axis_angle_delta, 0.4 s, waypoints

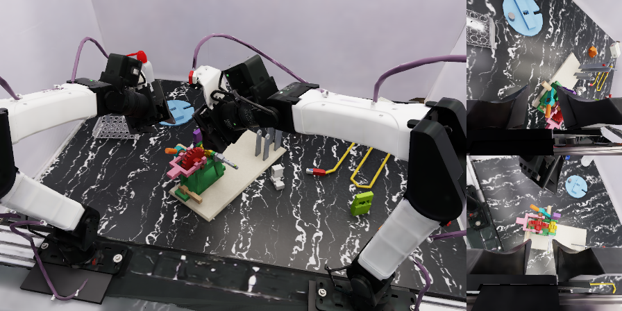R 227 56 211, 37 74 -56, 92 -36 13, 49. L 319 216 154, 75 -13 -65, 20 -89 41, 62. Camera -351 -97 716, 71 13 -69, 18 -98 0

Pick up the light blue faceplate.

right position: -0.3 -0.5 -0.4; rotation: -0.75 0.51 0.43 1.3; gripper: 4.9
left position: 7.8 1.8 -0.4; rotation: 0.69 -0.30 0.66 14.8; gripper: 6.2
